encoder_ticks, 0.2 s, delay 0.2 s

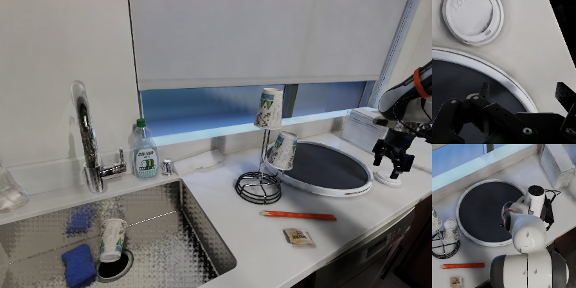R joints -8 19 -22 -120 11 137 -104, 507 -290 80, 0 1 -100, -91 41 0, 85. Camera 131 559 469, 83 -36 -42, -37 -93 5
1955,2263,1797,688,2173,3612,870,85

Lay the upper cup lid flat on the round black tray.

1843,2441,1811,912,2228,3554,755,85
